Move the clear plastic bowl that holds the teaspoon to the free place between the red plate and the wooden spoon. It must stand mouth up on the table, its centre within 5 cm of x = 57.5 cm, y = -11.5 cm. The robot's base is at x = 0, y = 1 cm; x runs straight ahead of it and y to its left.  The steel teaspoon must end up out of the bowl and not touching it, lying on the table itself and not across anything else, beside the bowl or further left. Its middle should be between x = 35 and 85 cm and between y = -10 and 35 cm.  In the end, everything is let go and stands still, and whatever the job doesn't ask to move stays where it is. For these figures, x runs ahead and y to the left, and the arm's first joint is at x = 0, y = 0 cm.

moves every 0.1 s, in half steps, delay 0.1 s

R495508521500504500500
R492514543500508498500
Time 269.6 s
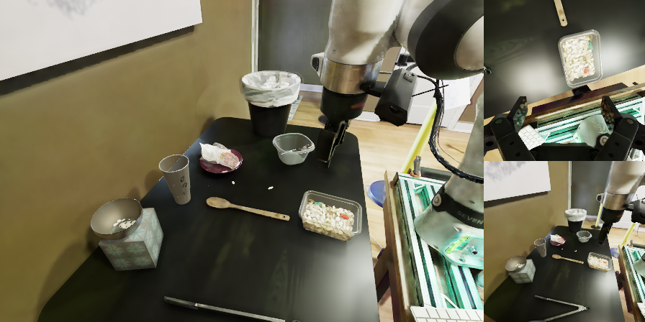C536 R543579356507599514557485581089e652478329

R485524570500512498493
R482530592503516497493
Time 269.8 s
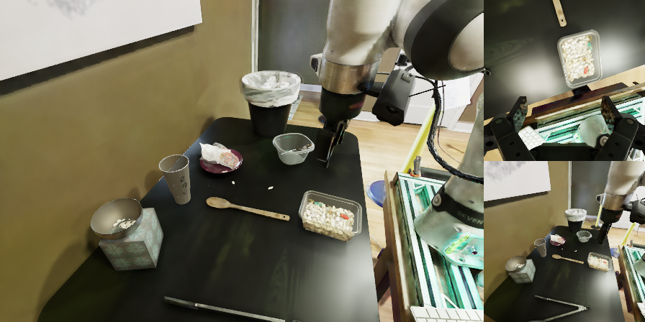C536 R542581361508599514560485579084e649477330

R479532594503516497494
R477532593503516497495
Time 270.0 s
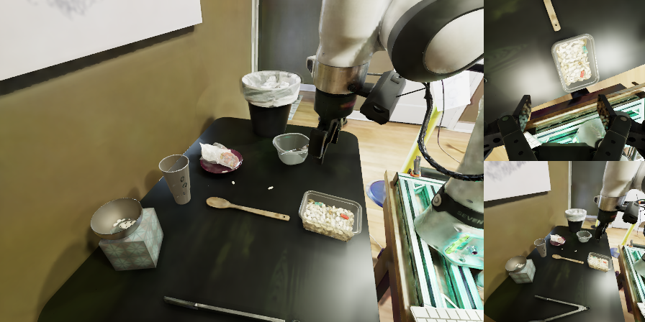C536 R542583366509599514562484577082e646476330

R473528594501516496494
R471528596503518497494
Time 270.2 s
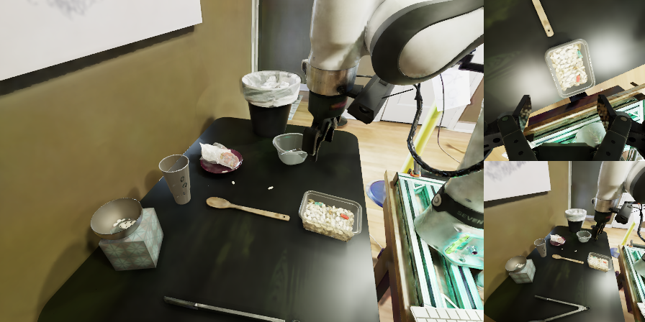C536 R541586372510599514565483575075e641475332

R474518572503514497500
R474520574503514497495
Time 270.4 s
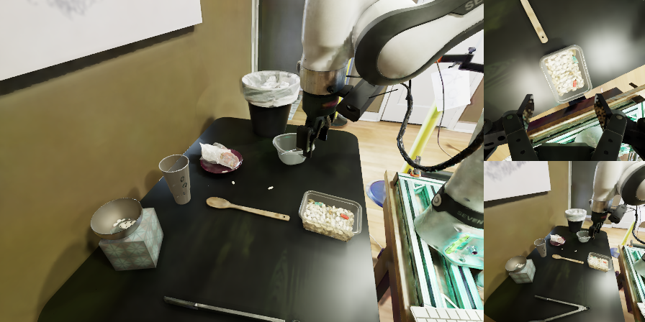C536 R539588379511598513568483572075e636474335

R473522578503514497495
R472526592503518497500
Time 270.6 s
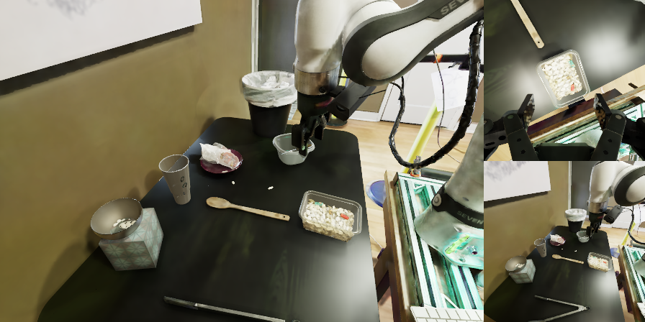C536 R538589382512598513569482570071e633473336

R478520573502514499500
R475524576502514499495
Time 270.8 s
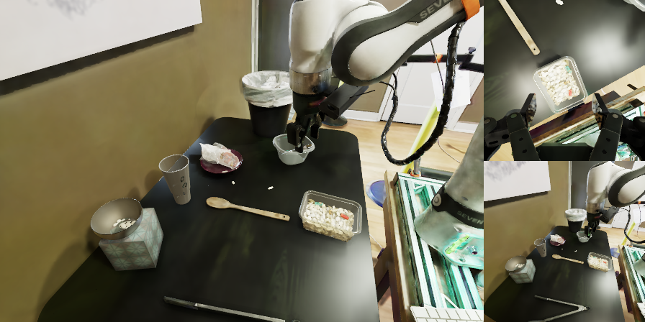C536 R537591388513598513572482567071e629473339

R474526580503516497495
R473528592503518497495
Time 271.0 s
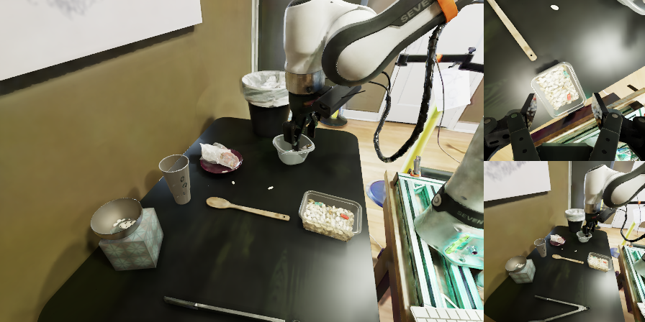C536 R536593393514598513574481565066e625473342

R478522575503514497500
R477524579503514497494
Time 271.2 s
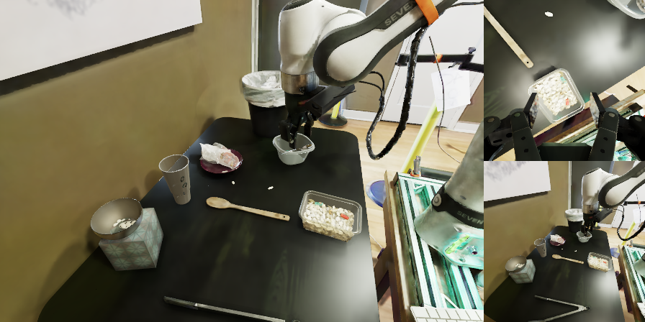C536 R535595399515598512576481562066e621473345

R474526582503514497495
R473528594505518497495
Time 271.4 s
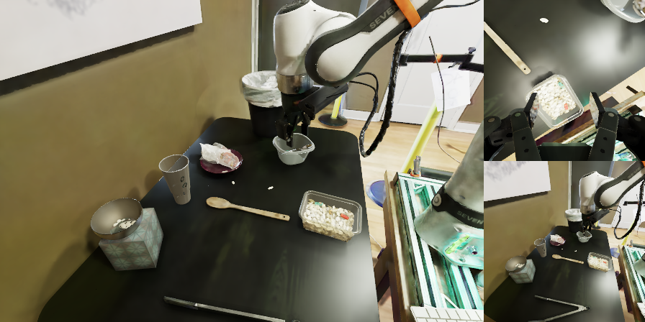C536 R534596403516598512577480560060e617473349

R478524575502514499500
R477526579503514497495
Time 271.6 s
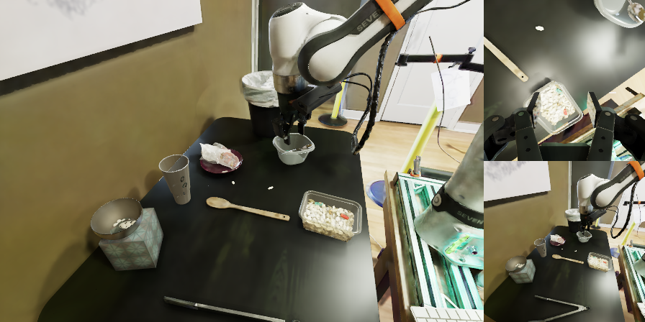C536 R533598409517598512580479557060e614474352

R476528583503514497495
R473530594505518497500
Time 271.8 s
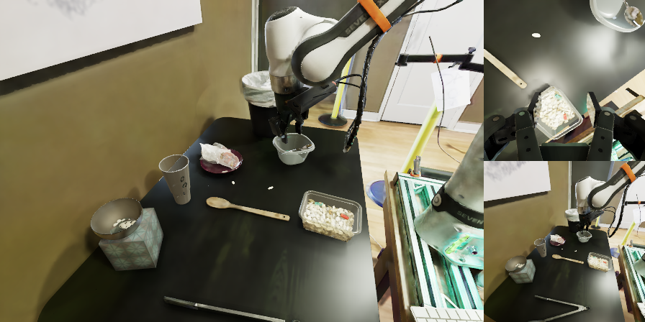C536 R532600413518598511581479554055e611475356

R478524575503514497500
R478528581503514497495
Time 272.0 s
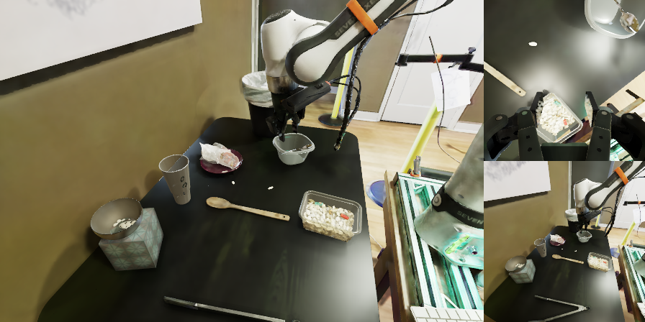C536 R531602419519598511583478551055e607476360

R477528585503516497495
R477530595505518495500
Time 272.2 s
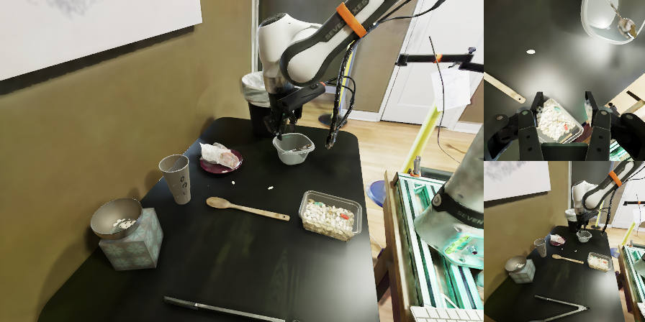C536 R530603424519598510585478549050e604478363

R482524576503514495500
R483528578503514495495
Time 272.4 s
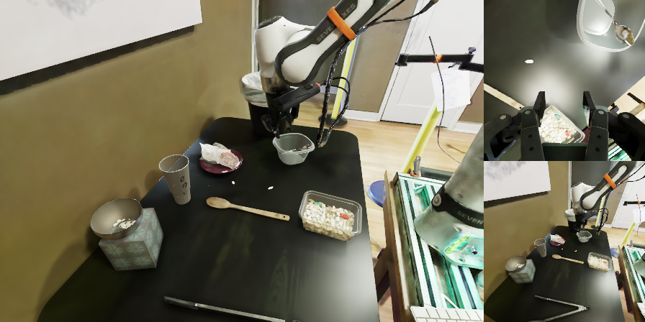C536 R528605430520597510586478545050e602479367

R482528582503514495495
R483530595504518493500
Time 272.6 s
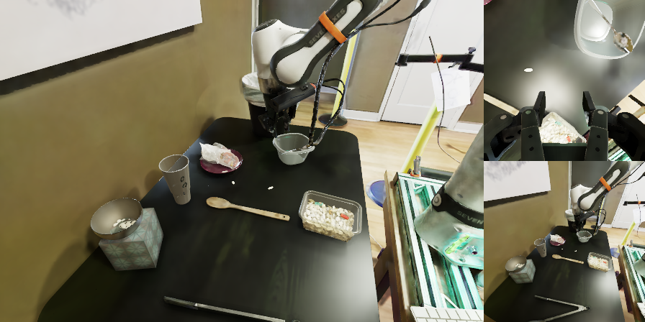C536 R527607434520597510588478543045e599482370

R488524575502514492500
R490532576502514492495
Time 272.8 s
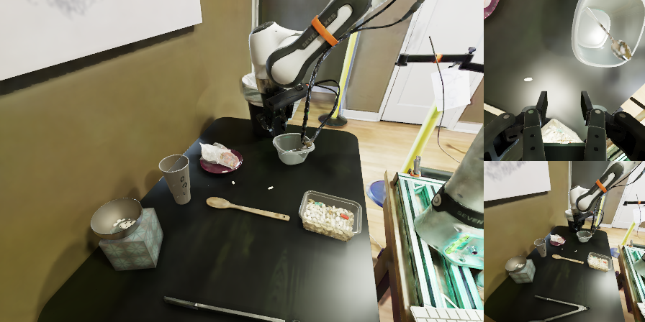C536 R525610441521597509589477539045e595485375

R491538578502514492495
R491544586502516490500
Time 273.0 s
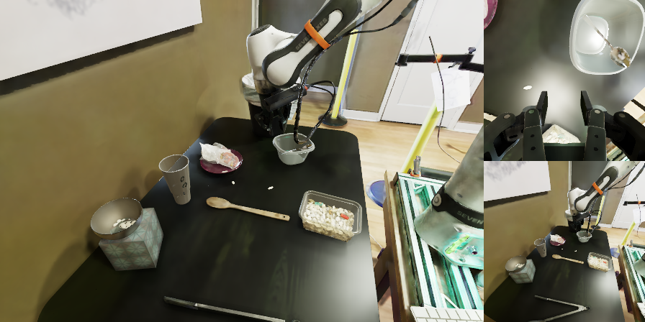C536 R525612445521597509590477537040e594487377

R498558584502516490500
R502564577502514492500
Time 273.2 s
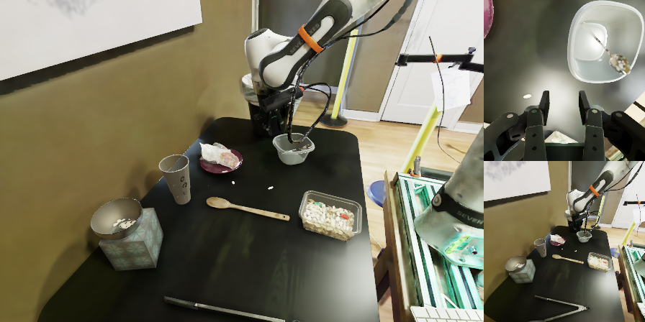C536 R524615450522597509591476534040e591490381

R505564563502512492500
R503556554502510492500
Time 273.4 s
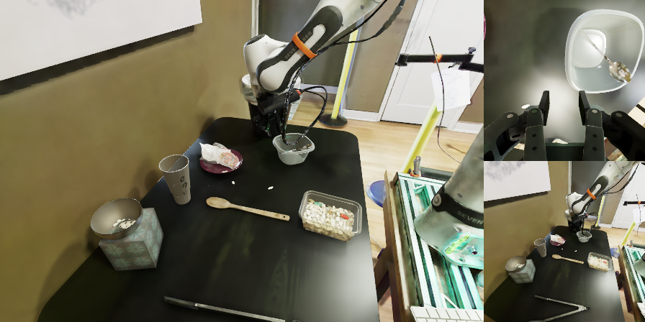C536 R525620455524597507592475531040e588494385

R500538541503508495500
R501530531503504497500
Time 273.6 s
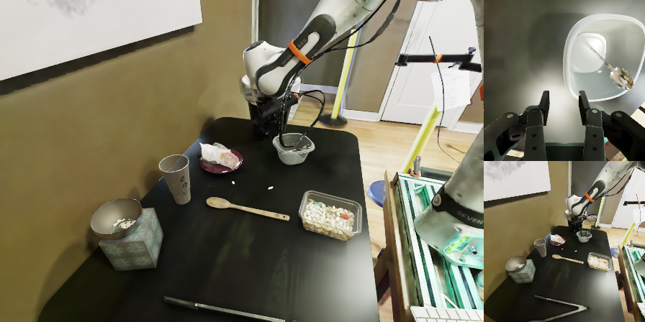C536 R525624457525597507592474530040e586496387

R503526523
R505524520
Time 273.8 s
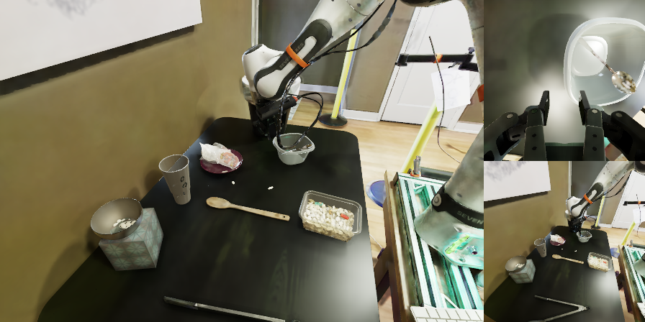C536 R525626458525597506592474529040e586498388

R505524520
R505524520
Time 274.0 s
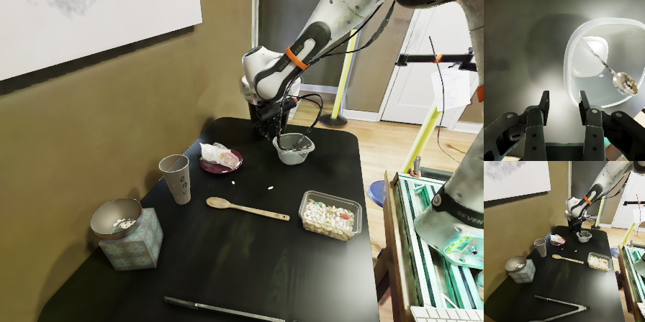C536 R526628458526596506592474529040e585499389

R505524520
R506524518504502499500
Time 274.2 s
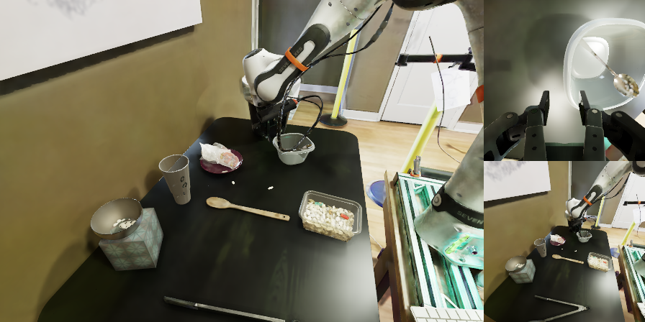C536 R526629459526596506592474529040e585499389

R506522518504502499500
R504516517504502499500
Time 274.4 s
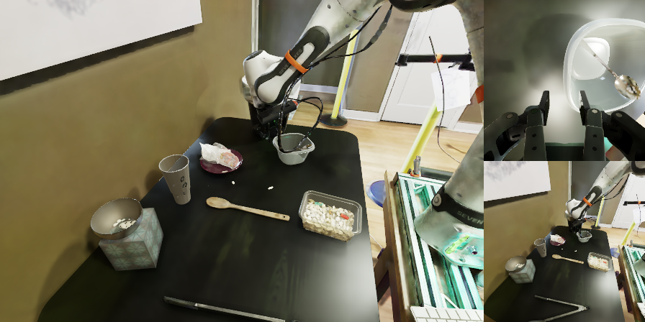C536 R526631459526596506592474529040e584500390

R503510515
R501506515
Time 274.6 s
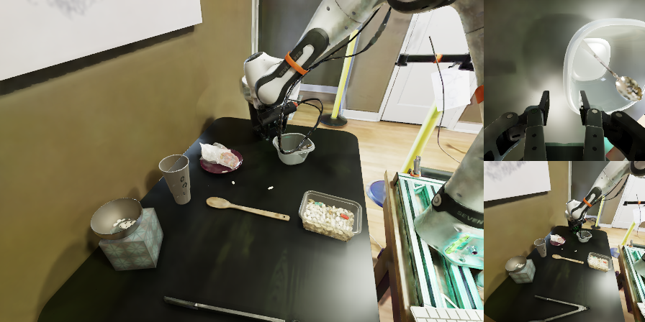C536 R527631459526596506592474529040e584500390

R501504515
R501502515
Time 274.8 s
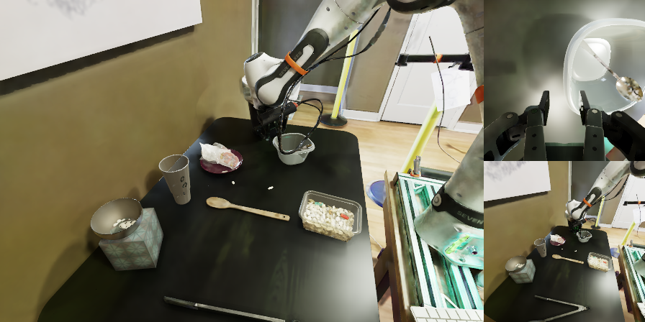C536 R527631459526596506592474529040e584500390

R501504515
R501504513
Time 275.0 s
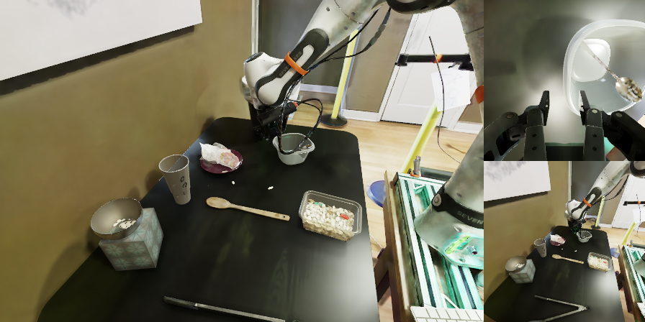C536 R527631460526596507592473529040e584500390

R502504509
R501502504
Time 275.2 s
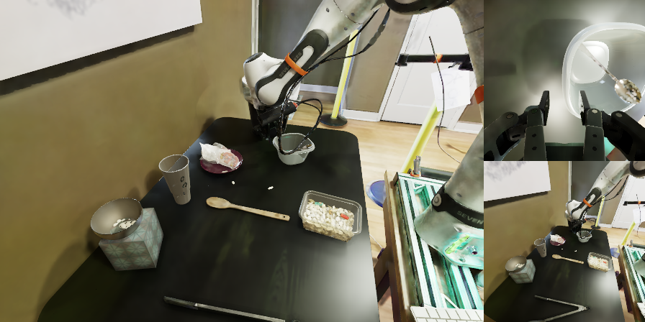C536 R527632461526596508592473528040e584501391

hold
hold
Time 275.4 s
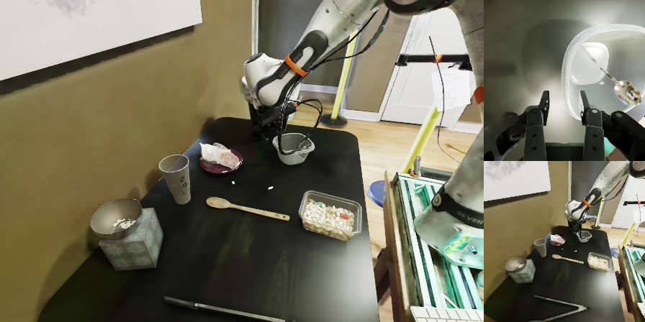C536 R527632461526596508592473528040e584501391

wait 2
R504514499
R508528502
R514550503
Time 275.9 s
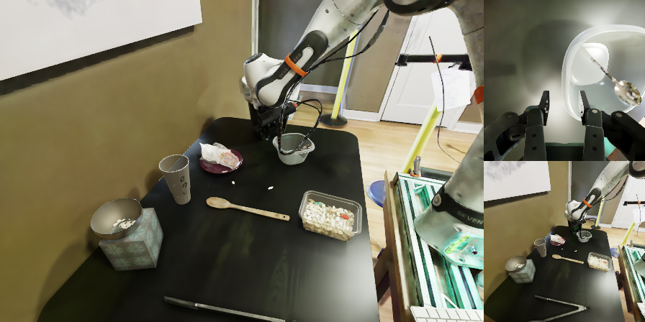C536 R527633461526596508592473528040e584502391

R517568504
R518566502
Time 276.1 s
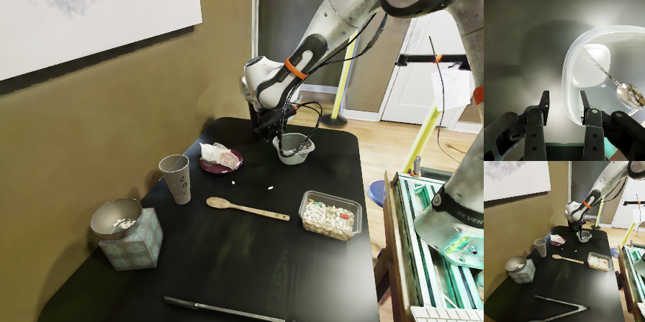C536 R528637462526596508592473528040e583503392

R516558502
R512538501
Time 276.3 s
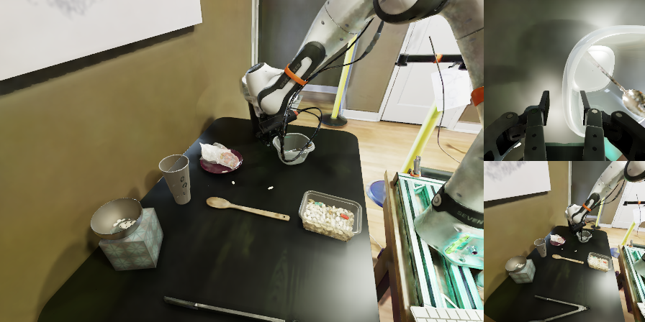C536 R529643462526596508592473528040e582506394

R508522500
R504510499
